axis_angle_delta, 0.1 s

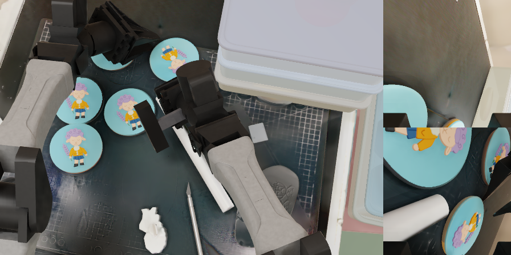R 575 78 25, 55 45 -70, 54 45 71, 30. L 627 178 25, 65 -48 -59, 42 -42 80, 27. Camera 216 16 893, 28 5 -96, 19 -98 0

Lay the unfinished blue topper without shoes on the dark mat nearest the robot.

right gripper: 2.9
left position: -0.7 -0.9 0.5; rotation: -0.61 0.31 -0.73 2.5; gripper: 2.8
